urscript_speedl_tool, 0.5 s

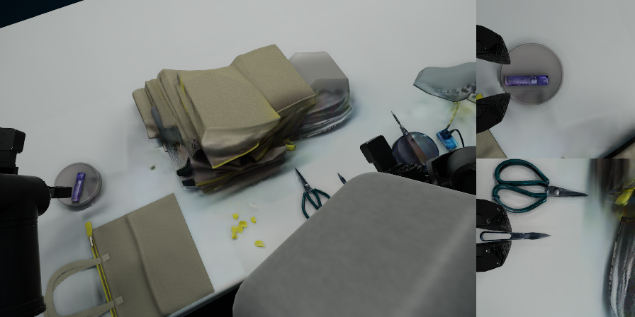R 321 799 190, -13 96 24, 87 -1 50, 12. L -469 753 181, 2 97 26, 100 0 -7, 41. Camera 860, 0 94 34, 100 0 0

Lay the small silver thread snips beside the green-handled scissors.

speedl(in_tool([-0.025, 0.012, 0.076, 0.00, 0.00, 0.04]), a=5) # right
rq_move(255) # right
speedl(in_tool([0.000, 0.000, 0.000, 0.00, 0.00, 0.00]), a=5) # left
rq_move(138) # left
